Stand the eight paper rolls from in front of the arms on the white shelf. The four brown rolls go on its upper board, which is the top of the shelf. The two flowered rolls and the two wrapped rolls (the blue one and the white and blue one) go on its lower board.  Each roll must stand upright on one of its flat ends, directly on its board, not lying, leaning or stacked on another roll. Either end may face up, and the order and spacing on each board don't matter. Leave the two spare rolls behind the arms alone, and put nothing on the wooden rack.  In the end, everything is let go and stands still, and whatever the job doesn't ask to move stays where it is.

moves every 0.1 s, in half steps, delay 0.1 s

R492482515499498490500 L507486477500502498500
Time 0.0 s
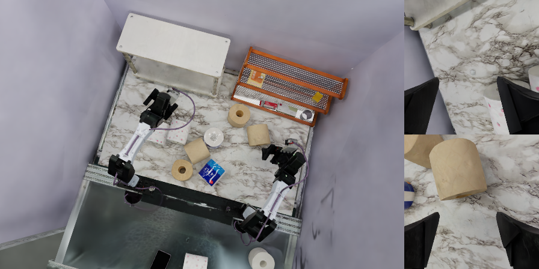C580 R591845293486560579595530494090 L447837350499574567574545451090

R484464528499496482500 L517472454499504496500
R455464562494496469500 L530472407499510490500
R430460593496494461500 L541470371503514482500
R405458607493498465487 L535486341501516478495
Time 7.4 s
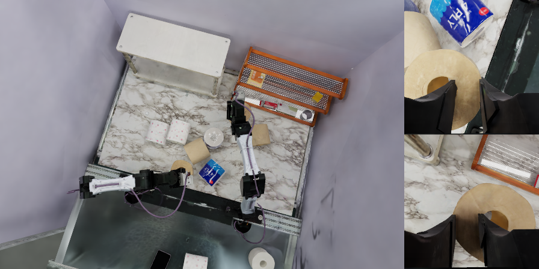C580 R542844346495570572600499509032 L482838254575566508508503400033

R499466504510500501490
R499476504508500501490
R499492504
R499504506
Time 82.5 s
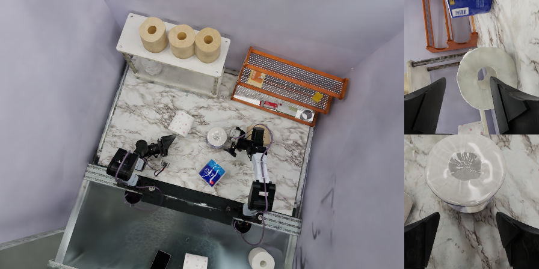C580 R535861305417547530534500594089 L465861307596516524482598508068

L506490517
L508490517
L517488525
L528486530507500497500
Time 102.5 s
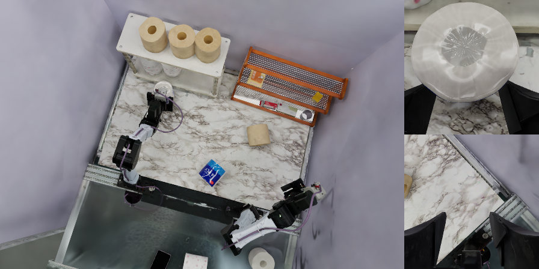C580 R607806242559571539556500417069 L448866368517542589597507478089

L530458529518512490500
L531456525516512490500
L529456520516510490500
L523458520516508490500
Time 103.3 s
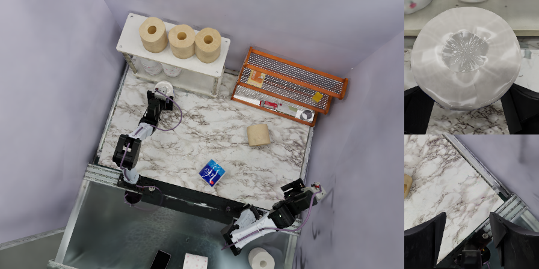C580 R607806242559571539556500417069 L449866370521542588597505475090

L514462516515502494500
L512464516515502494500
L512464516515500494500
L512464516515500494500
L510464516515500494500
L510466516515500494500
L510464516515500496500
L510466516515500496500
L510466516515500496500
L510466516513500494500
L510466516513500494500
L510466516513500494500
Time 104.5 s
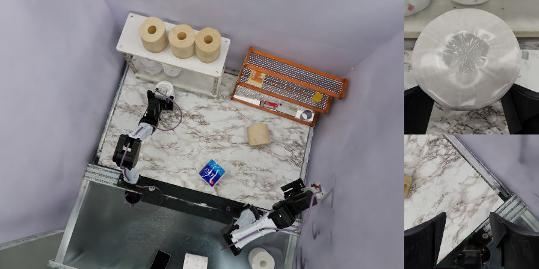C580 R607806242559571539556500417069 L449866370522541588596505474090

L517446523521502493479
L522428529528502490479
L511428492528502490481
L501428454528502490481
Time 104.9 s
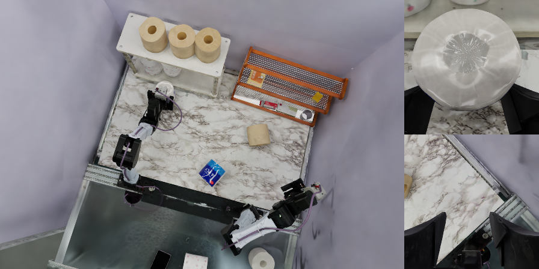C580 R607806242559571539556500417069 L450866370523541588596504473089

L499400451525502492481
L490380456519498495490
L476380472508490499490
L464408472495486505490
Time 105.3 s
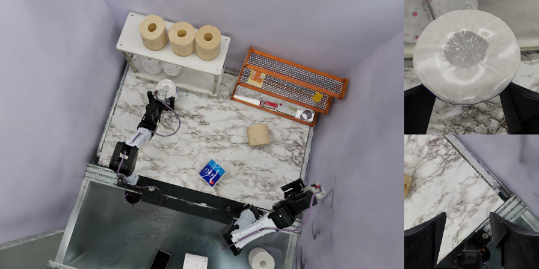C580 R607806242559571539556500417069 L454848367531523592594502467089

L464454472482486510490
L462496470474486510490
L462538468470486512490
L462566470468486513490
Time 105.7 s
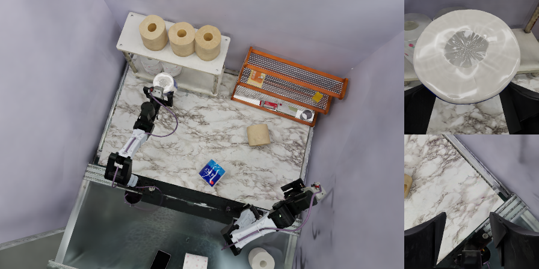C580 R607806242559571539556500417069 L454829367532514594594502467089

L462568472470484512490
L463558474476484511490
L463552476478484511490
L463548476480484509490
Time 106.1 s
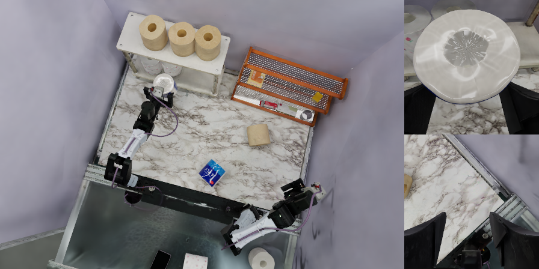C580 R607806242559571539556500417069 L454831366532519593594502467089

L465548477480486509490
L469542479483488508490
L474542482485490508490
L482540487485492506490
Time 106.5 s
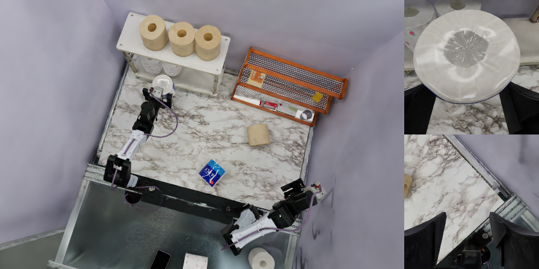C580 R607806242559571539556500417069 L452832365529523593595503470089

L489532492489496504490
L494516497
L500504500
L504500503
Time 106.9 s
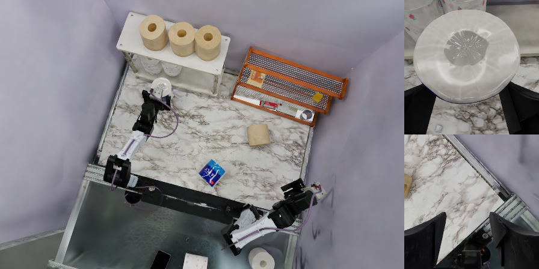C580 R607806242559571539556500417069 L450837363525529592596504472089

L504498503
L504498503
L504498503
L506498503
L504498503
L504498503
L501498504
L501498504
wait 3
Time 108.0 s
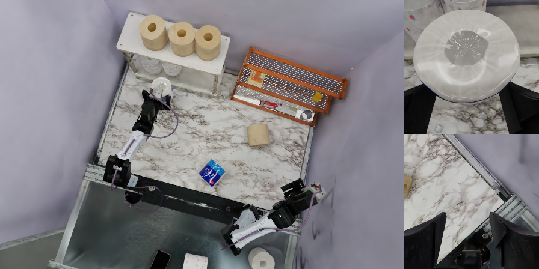C580 R607806242559571539556500417069 L450837363525529592596504472089

hold
hold
hold
hold
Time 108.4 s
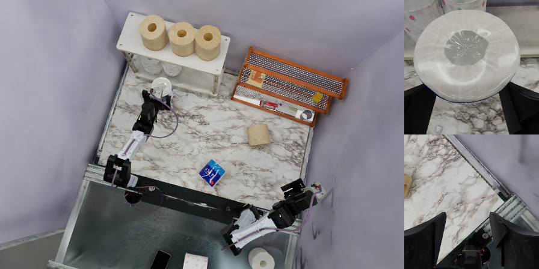C580 R607806242559571539556500417069 L450837363525529592596504472089

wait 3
L532504503500512500490
L562508505498524502490
L593512512498534502490
L617506515498544502490
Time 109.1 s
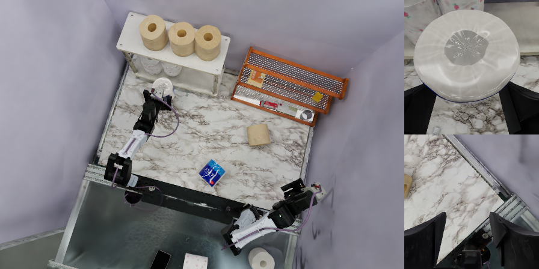C580 R607806242559571539556500417069 L453840364528530591595504469088

L625498518500548502490
L622496520500548502490
L618502525499544504490
L613508529497540506490
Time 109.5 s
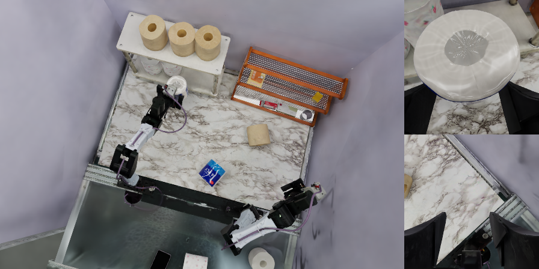C580 R607806242559571539556500417069 L470841368546531584587502452088

L605514540497532506490
L596516548497526506490
L584512561497518506490
L577510568497512506490
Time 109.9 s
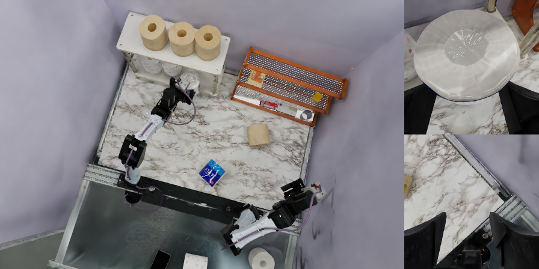C580 R607806242559571539556500417069 L485844376556531577580502440088

L572502571497508506490
L572498571497506506490
L571496569497506506490
L567500566495504505490
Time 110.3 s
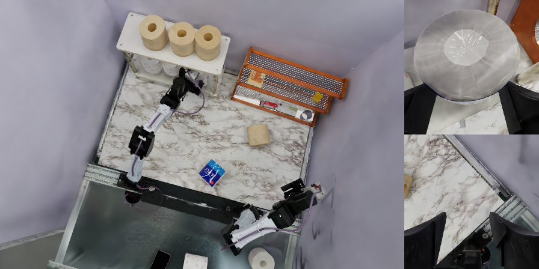C580 R607806242559571539556500417069 L497844390558530575578503438088

L553506554495502507490
L542510543493502509490
L522528517491500509490
L508540501491500509490
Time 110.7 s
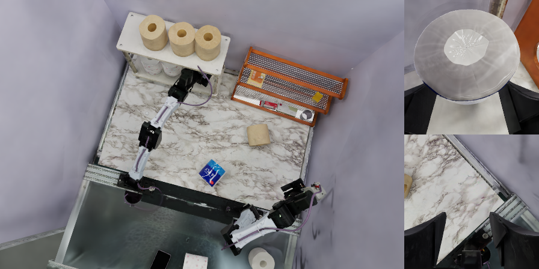C580 R607806242559571539556500417069 L506843401560528575577503437088

L497546490491500509490
L497544490495500507490
L499536492495500505514
L499526494
